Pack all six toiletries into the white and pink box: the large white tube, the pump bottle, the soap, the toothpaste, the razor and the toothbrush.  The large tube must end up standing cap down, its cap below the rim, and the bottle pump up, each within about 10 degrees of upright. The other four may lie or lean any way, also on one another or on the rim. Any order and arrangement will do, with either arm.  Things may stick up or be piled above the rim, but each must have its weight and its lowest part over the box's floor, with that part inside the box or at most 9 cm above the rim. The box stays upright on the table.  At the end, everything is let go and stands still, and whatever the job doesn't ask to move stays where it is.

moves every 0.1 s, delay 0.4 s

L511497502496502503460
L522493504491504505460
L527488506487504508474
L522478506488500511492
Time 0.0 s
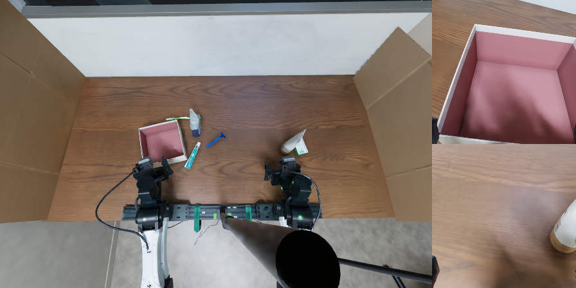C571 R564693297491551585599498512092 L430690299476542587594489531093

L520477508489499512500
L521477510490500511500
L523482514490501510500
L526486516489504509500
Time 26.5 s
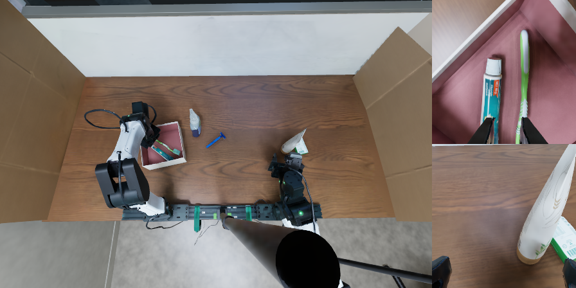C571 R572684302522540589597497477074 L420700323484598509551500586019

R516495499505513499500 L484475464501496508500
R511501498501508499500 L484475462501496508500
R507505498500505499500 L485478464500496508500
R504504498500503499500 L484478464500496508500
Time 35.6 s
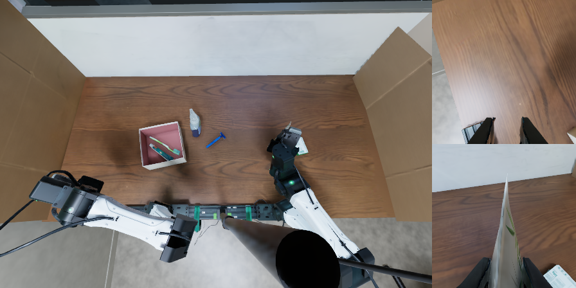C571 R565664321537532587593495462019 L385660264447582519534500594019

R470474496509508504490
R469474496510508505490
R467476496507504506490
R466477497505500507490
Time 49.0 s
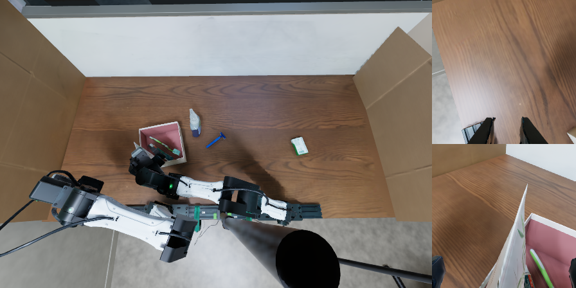C571 R418681304438532572574495567083 L385660264447582519534500594019

R503507510
R500507502
R499506499
R499507500
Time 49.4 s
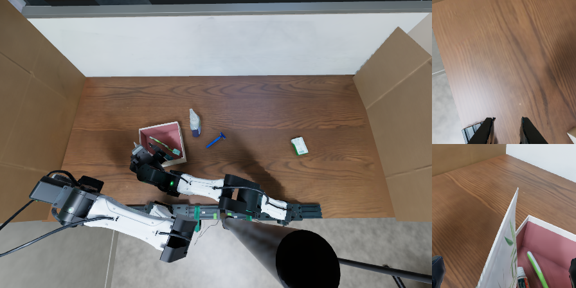C571 R419681309439532572575494566083 L385660264447582519534500594019

R500506500
R500506500
R500506500
R500506500
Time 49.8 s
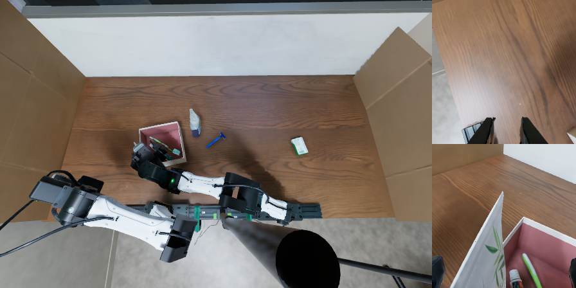C571 R419681309438532572574494566083 L385660264447582519534500594019

R500506500
R500506500
R500506500
R500506500
R500506500
R500505500
R500503500
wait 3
R500483500
R500466500
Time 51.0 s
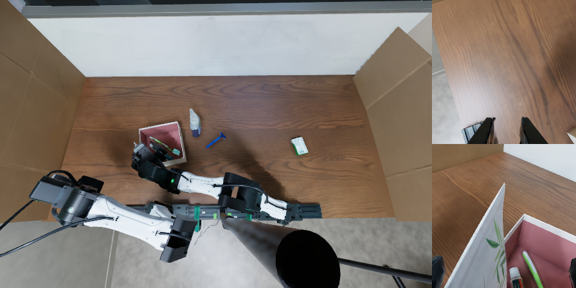C571 R419682309439533572574494567083 L385660264447582519534500594019

R499444501
R496416503502500507500
R496419502502500510506
R499410501503500511506
R501427501502500510500
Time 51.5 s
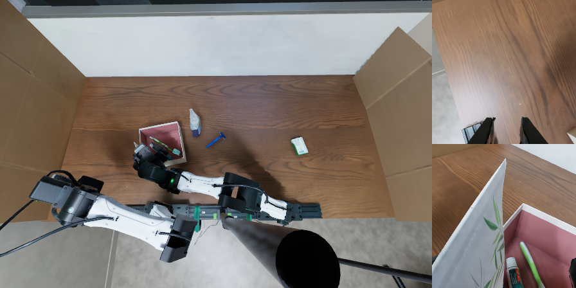C571 R420684309442540571574489567083 L385660264447582519534500594019

R502421500502500510500
R514421500502500509500
R514428500502500509500
R523425501502500510500
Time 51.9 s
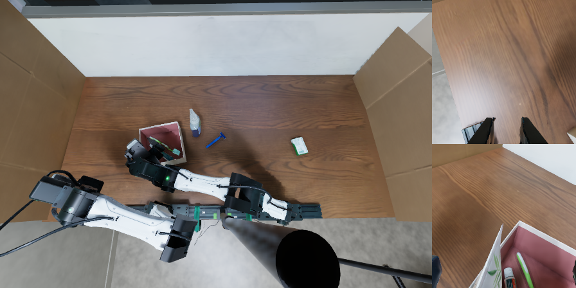C571 R419671309441539571574490567088 L385660264447582519534500594019

R533438502502500509500
R542448503502500508500
R546461502501500506500
R546470501501499505500
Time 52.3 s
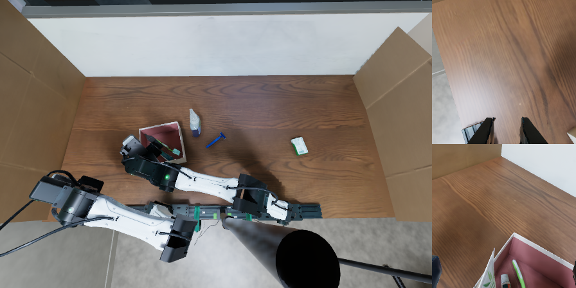C571 R421660309441538571574490567088 L385660264447582519533500594019

R544478499501499504500
R544481499501499504500
R544482499501498504500
R544484499502498504500
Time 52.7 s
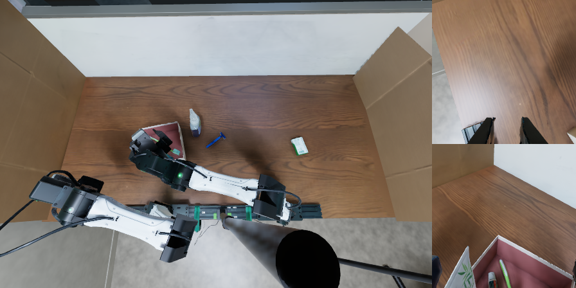C571 R434653310441536572575492566088 L385660264447582519533500594019

R544485499502498504500
R542487498502498504500
R542489498501498504500
R541491498501498504500
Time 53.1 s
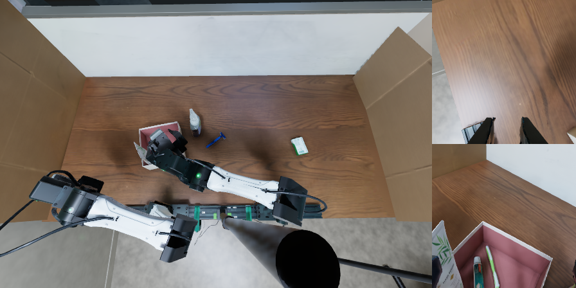C571 R448655311441536572575493565088 L385660264447582519533500594019

R541492498502498504500
R540493498502498504500
R540495498501498503500
R539495498500498503500
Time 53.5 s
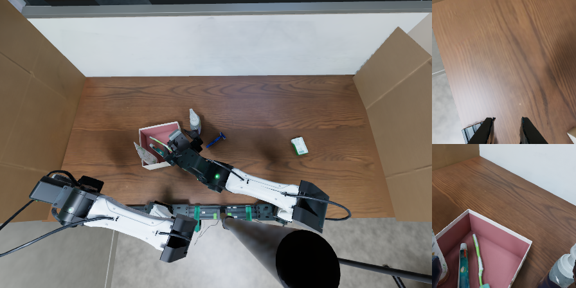C571 R462657311441536572576493565088 L385660264447582519533500594019

R539495497499499503500
R538496496497500502500
R538498496496501502500
R538500497495502502500
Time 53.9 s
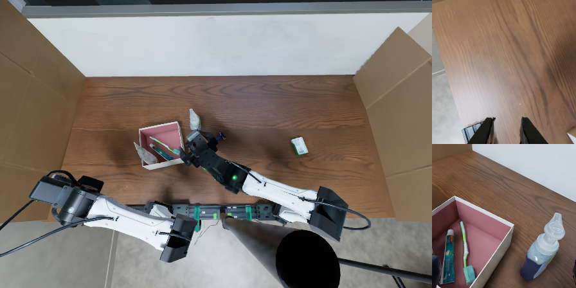C571 R476661311442537573576493564088 L385660264447582519533500594019

R538502497494502502500
R538503497494503502500
R538503496494503502500
R537503496493503502500
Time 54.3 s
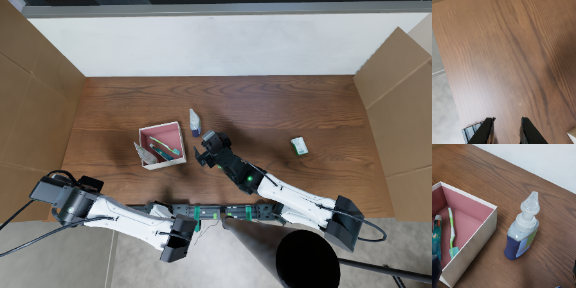C571 R489664312445541573578494562088 L385660264447582519533500594019

R537504497493503502500
R536504497493504503500
R535506496494504502500
R535506495494504502500
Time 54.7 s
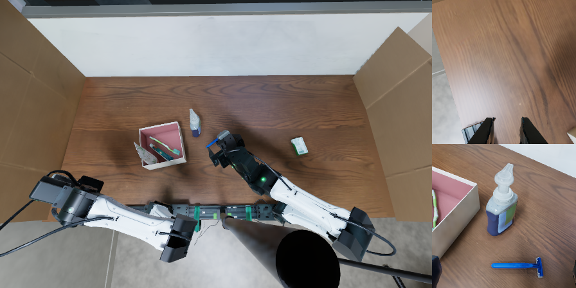C571 R502668312451549572581496558088 L385660264447582519533500594019

R535506496494504502500
R535506496494503501500
R534507496494503501500
R533508495495502500500
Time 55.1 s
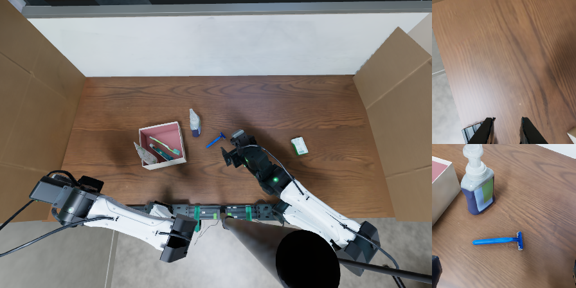C571 R516672312457556571585499552088 L385660264447582519533500594019

R532508495496502500500
R532508495496502500500
R532508495496502499500
R532509495496501499500
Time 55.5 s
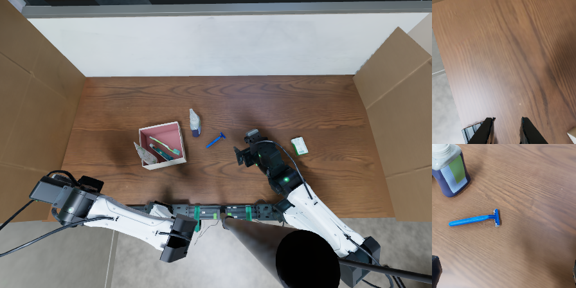C571 R530677313465562570590502543088 L385660264447582519533500594019

R531509495497501499500
R530509495497501499500
R530509495497500499500
R530509496498500499500
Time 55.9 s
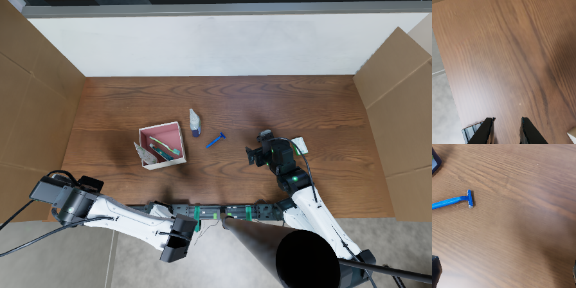C571 R543682313473568568594503535088 L385660264447582519533500594019

R529511496498500498500
R529513496497499498500
R529513496497499498500
R530512497498499499500
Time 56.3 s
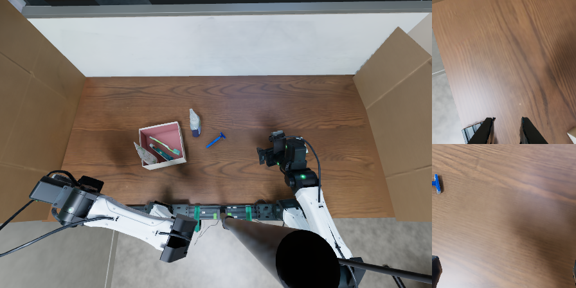C571 R557686313480572566596502527088 L385660264447582519533500594019

R528511497499497500500
R528511498501496500500
R528510500502494500500
R528509501503493500500
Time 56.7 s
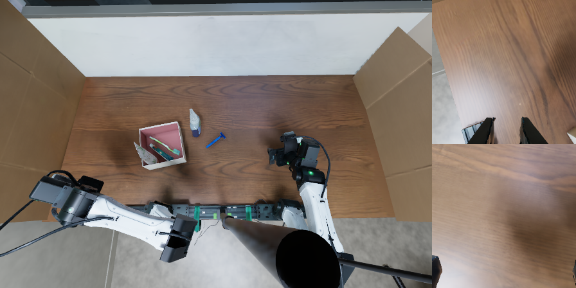C571 R570692312486576563598501520088 L385660264447582519533500594019

R528508502504492500500
R528503504506492500500
R530500507507492499500
R533497510508493498500
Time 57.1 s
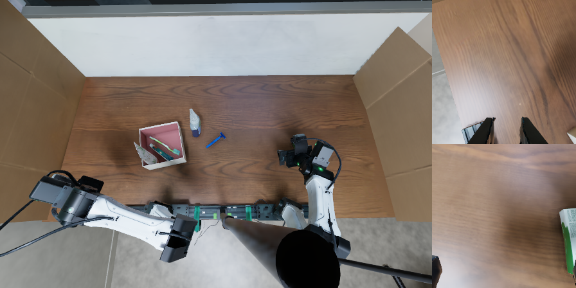C571 R582699311488579560598502517088 L385660264447582519533500594019

R522491512508493497500
R520491511508493498500
R521490511508494498500
R524493510507496498500
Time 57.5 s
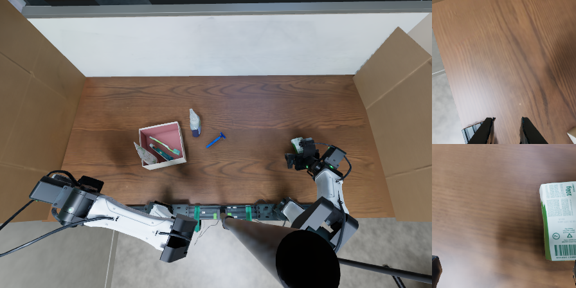C571 R593705309485580559598505518088 L385660264447582519533500594019

R516490510507496498500
R514489510507496498500
R514489509507497498500
R515489509506497498500
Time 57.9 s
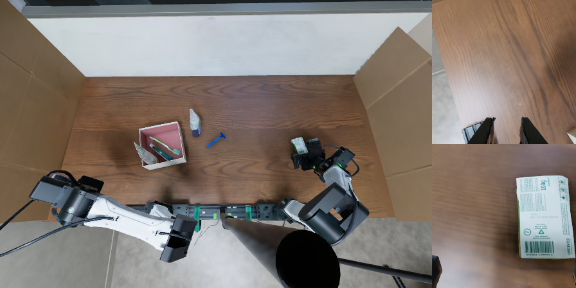C571 R600708310484579559598505521088 L385660264447582519533500594019

R513489509506497498500
R512489509506498498500
R511490508505498499500
R512490508505498499500
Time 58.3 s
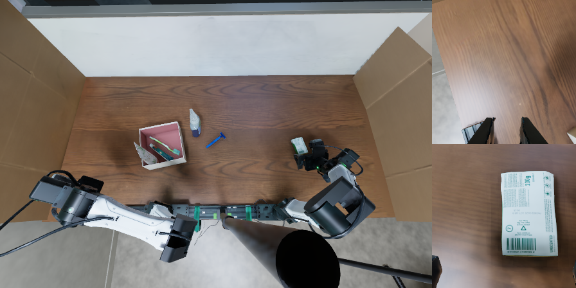C571 R604709310483579560597504522088 L385660264447582519533500594019

R512489509505498499500
R508488508505498499500
R505487508505498499500
R504487507505498499500
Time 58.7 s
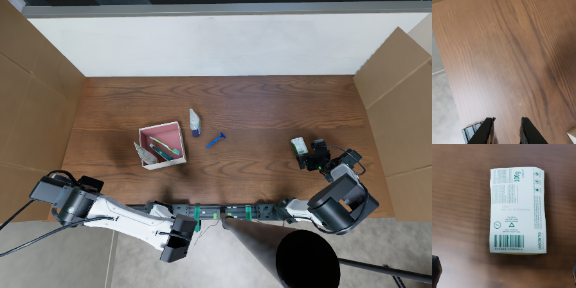C571 R606710310483579560597503523088 L385660264447582519533500594019

R504487507505499499500
R504487507505499500500
R504487507505499500500
R503489506504499500500
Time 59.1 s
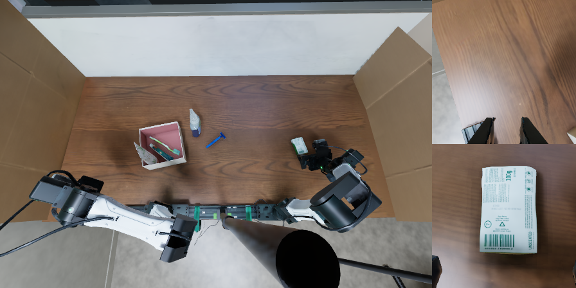C571 R608710310483578560597503523088 L385660264447582519533500594019

R500493503
R499496501
R500497501
R501497501
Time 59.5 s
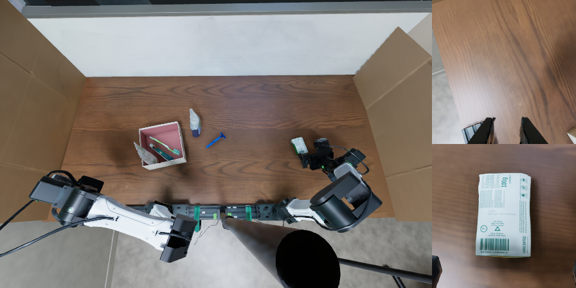C571 R609708312483577562597502524088 L385660264447582519533500594019

R501498501
hold
hold
hold
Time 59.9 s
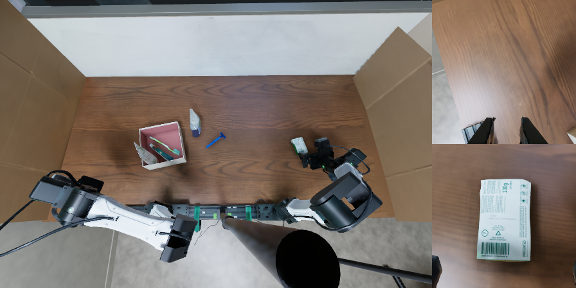C571 R608708312482576563597503524088 L385660264447582519533500594019

R497508506
R494517511
R490526514
R483537510495502505500
R484539505493503507500
R487531499492504506500
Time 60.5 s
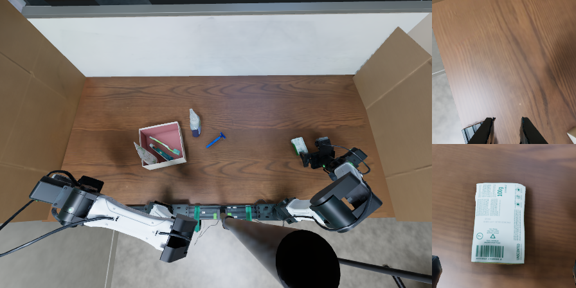C571 R611706315486574566597496525088 L385660264447582519533500594019

R489528498493503505500
R490526499494503504500
R489528498493502504500
R488528496493502505500
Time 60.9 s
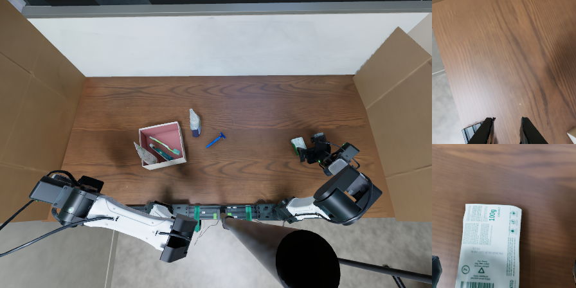C571 R608712321485573567597496525088 L385660264447582519533500594019

R489526496493502504500
R490525497493502504500
R490525497493502504500
R491523496494502503500
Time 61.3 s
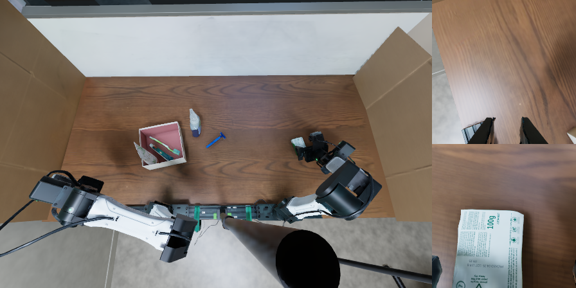C571 R608714323485573567597497525088 L385660264447582519533500594019

R492520495495502502500
R493518494495502502500
R491519491494502503500
R491519491493502504500
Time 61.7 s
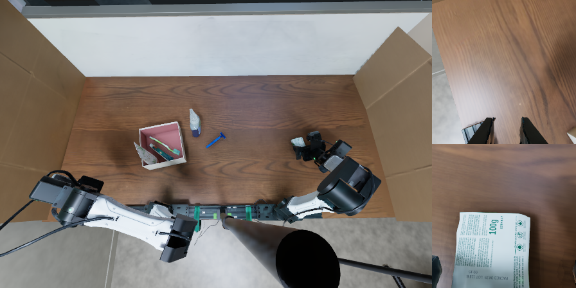C571 R607717325484573566597498525088 L385660264447582519533500594019

R491519491494502503500
R491518491494501503500
R493515492495501503500
R497508496497501501500
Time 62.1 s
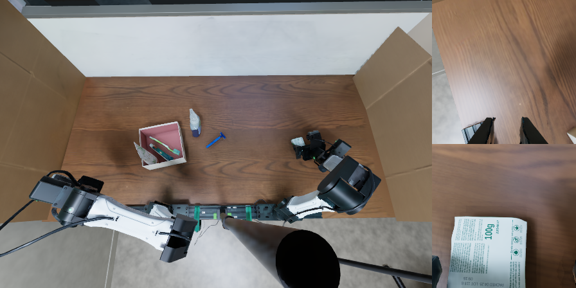C571 R607717325485573567597497524088 L385660264447582519533500594019

R498504498
R498502499
hold
hold
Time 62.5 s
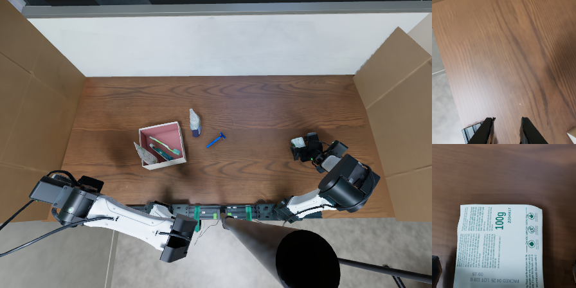C571 R606721324484575564597501523088 L385660264446582519533500594019

hold
hold
R500500500500500500460
R500500500500500500460
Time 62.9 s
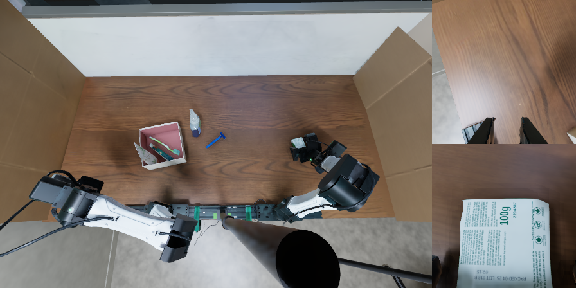C571 R605722323484576563597501523088 L385660264446582519533500594019

R500500500500500500460
R500500500500500500460
R500500500500500500460
R500500500500500500460
R499483500
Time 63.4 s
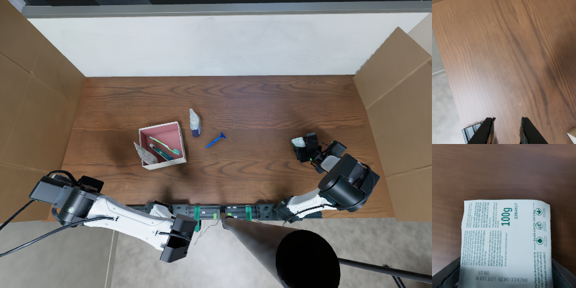C571 R605722323484576563597501523050 L385660264446582519533500594019

R498466500
R489457502
R485451510505500496490
R478455512506500496490
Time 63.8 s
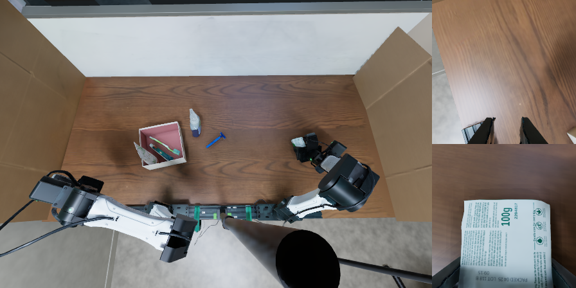C571 R605721323484576563597501523050 L385660264446582519533500594019

R472464506504501498490
R468473501502502499490
R466477499501503500490
R467476500502503500490
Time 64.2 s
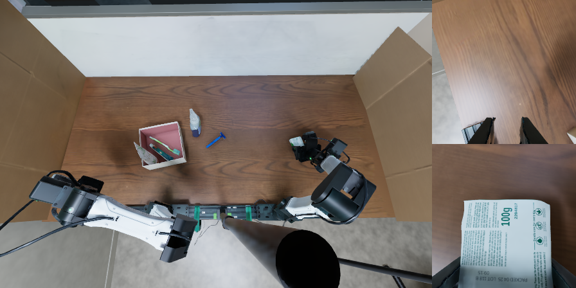C571 R598711323483577561597502525050 L385660264446582519533500594019

R468476500502503500490
R468477499501502500490
R467478499500501500490
R467479499499500500490
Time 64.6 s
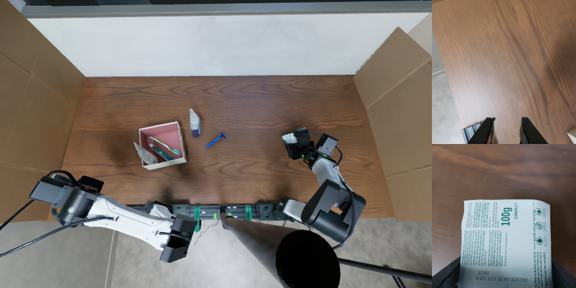C571 R585704323482577562596501527050 L385660264446582519533500594019

R468478500500500500490
R469475503501499499490
R470471506503499499490
R469467509504499499490
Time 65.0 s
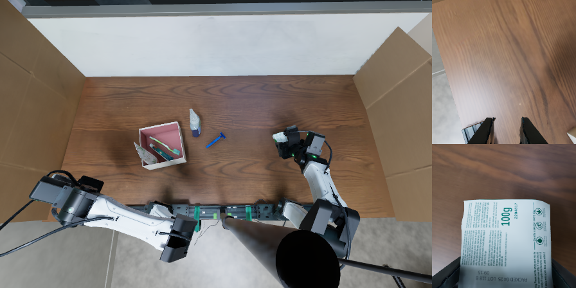C571 R571700322479578559595503530050 L385660264446582519533500594019

R469465511505499499490
R468465511505498500490
R468465510504498500490
R467466509504498500490
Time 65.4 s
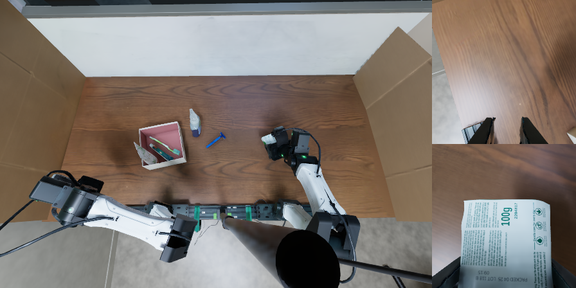C571 R558698319476581553593505536050 L385660264446582519533500594019

R466467510504498501490
R466470509503498501490
R465472509503498501490
R464472508503497501490
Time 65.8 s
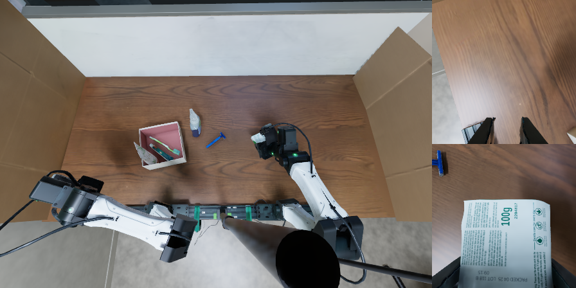C571 R545692319472582550590505543050 L385660264446582519533500594019

R464472509503497502490
R464473509502497502490
R463474508502497502490
R462474508503496502490
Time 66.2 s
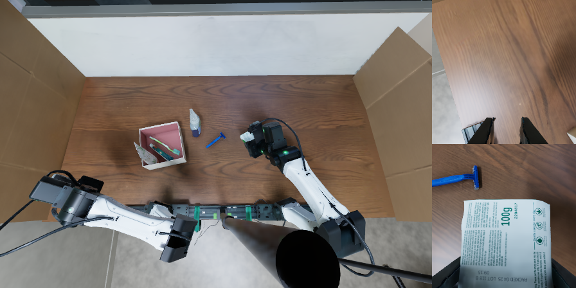C571 R532688319468582547587506549050 L385660264446582519533500594019

R461474508503496503490
R461475508503496503490
R460476508503496503490
R460476507503496503490
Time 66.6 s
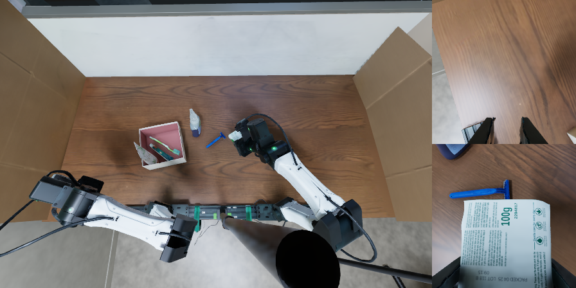C571 R519684319464583542583508555050 L385660264446582519533500594019

R460477507502495503490
R460477508502495503490
R459478508503495504490
R457479507503495504490
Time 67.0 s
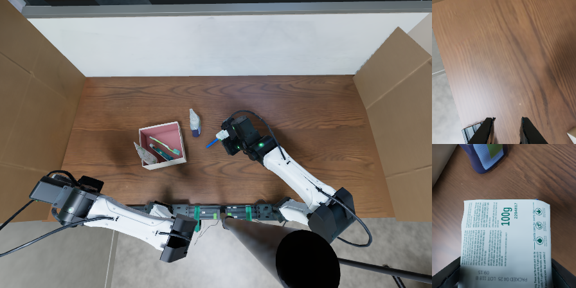C571 R505682319459583539578510561050 L385660264446582519533500594019

R457480506503495505490
R457481507503494505490
R457482507502494505490
R455482507502494505490
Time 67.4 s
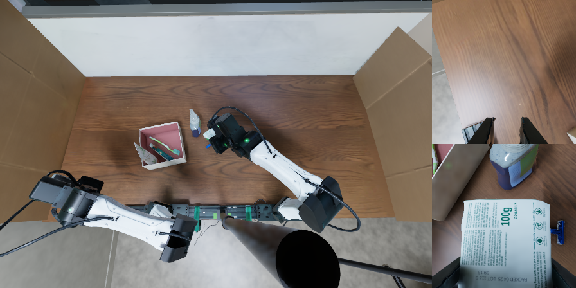C571 R492680320456583534573511567050 L385660264446582519533500594019

R455483506502494505490
R455486505502494506490
R455488505502493506490
R455490506501493506490
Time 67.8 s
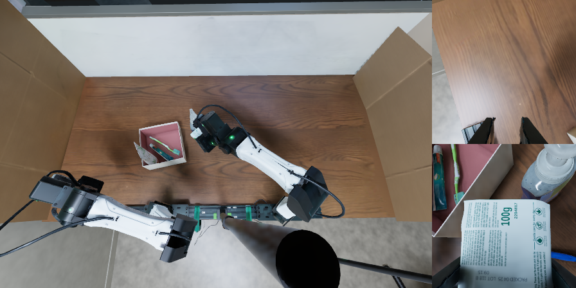C571 R479679321452582532569512572050 L385660264446582519533500594019

R454490506502493507490
R454491506502493507490
R454492506502493507490
R453493506502493507490
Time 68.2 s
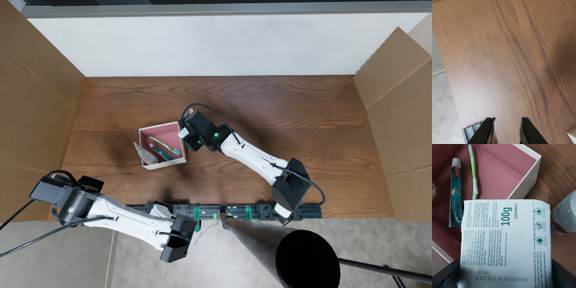C571 R465681322449581528563514576050 L385660264446582519533500594019

R454494506503493507490
R454495505503493507490
R455496505503493507490
R456499506503493507490
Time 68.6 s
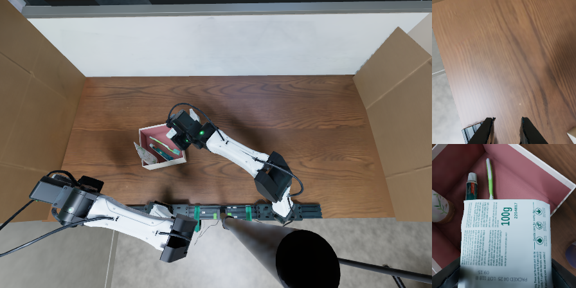C571 R452685324445580524558516580050 L385660264446582519533500594019

R458501506503493507490
R461506505502495506490
R463508505502496505490
R470513504503497504490
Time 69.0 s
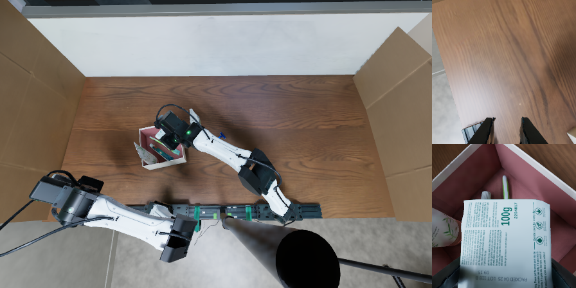C571 R439690325442578522554517583050 L385660264446582519533500594019

R478518503503498504490
R486519503502499504490
R492518504502499503490
R498520502
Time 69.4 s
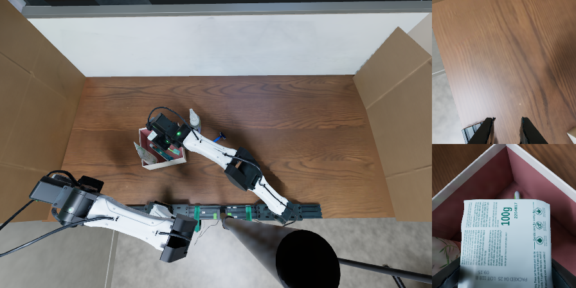C571 R429699326440577520551518584050 L385660264446582519533500594019

R500516501
R500514500
R499510501
R498509502
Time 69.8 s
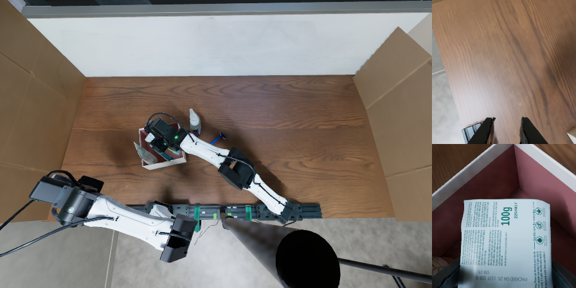C571 R425705326437575521549518585050 L385660264446582519533500594019

R499510501
R499510501
R499509501
R499508501
